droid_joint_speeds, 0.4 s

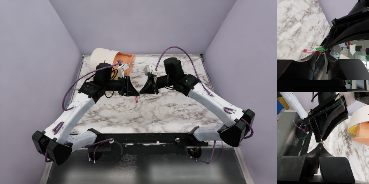R joints 38 79 74 -24 -55 -23, 206 21 297, -11 95 -28, 99 11 -3, 2. L joints -28 67 64 -31 45 -28, 208 55 283, 21 -89 -39, -52 -45 73, 30. Camera -113 44 852, 49 -1 -87, -1 -100 0

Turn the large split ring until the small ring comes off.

[0.01, 0.00, 0.00, 0.00, 0.01, 0.01, 1.00, 0.06, -0.17, -0.58, 1.06, 0.16, -0.37, 0.83]
